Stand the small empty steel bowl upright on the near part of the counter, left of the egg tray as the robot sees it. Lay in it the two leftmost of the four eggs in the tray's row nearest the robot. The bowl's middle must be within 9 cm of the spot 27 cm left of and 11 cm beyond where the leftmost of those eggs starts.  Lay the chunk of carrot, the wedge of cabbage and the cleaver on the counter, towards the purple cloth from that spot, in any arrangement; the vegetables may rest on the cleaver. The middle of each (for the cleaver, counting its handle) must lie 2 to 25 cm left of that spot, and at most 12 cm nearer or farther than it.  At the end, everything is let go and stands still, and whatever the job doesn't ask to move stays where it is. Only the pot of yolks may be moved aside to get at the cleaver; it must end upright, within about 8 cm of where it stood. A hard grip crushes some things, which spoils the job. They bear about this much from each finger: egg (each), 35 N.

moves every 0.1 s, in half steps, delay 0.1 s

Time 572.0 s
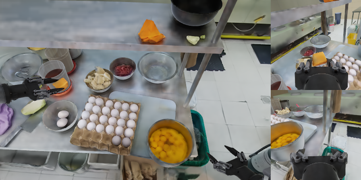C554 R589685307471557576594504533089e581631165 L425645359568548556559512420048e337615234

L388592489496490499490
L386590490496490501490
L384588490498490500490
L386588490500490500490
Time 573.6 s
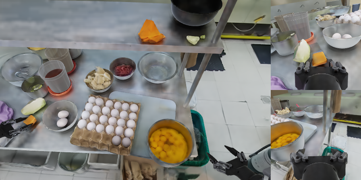C554 R589685307471557576594504533089e581631165 L362714352556547568572513432048e337616237

L496506499500500502518
L496504499498500500516
L498502499500500500505
hold
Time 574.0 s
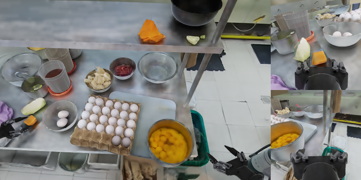C554 R589685307471557576594504533089e581631165 L362715352556547568571514431064e337617237

hold
hold
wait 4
L489484488
L480466476
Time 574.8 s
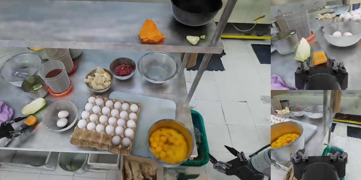C554 R589685307471557576594504533089e581631165 L362715352556547568572514432065e337616237

L465444461498498500505
L463432452498500500505
L458420449500500502517
L459416451502500501515
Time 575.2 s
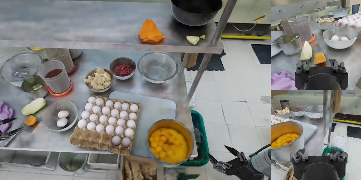C554 R589685307471557576594504533089e581631165 L355703343556548568572514432071e340606231

L467432461500500500516
L477452473500500500509
L489476488500500500505e505500472
L495490497e501508479
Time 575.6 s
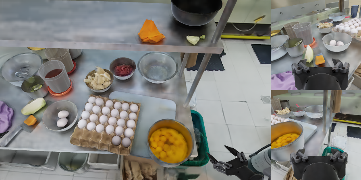C554 R589685307471557576594504533089e581631165 L349691336556548568572513432089e343598225

L502496501
hold
hold
hold
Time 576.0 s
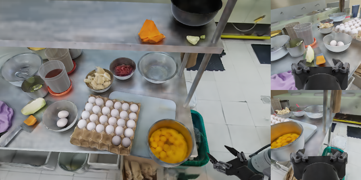C554 R589685307471557576594504533089e581631165 L348690336556547568572514432089e343599223

hold
hold
hold
hold
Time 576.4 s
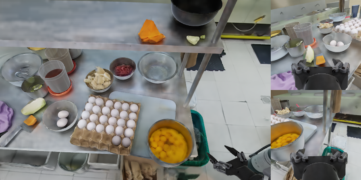C554 R589685307471557576594504533089e581631165 L349690336556547568572514432089e343599223

hold
hold
hold
hold
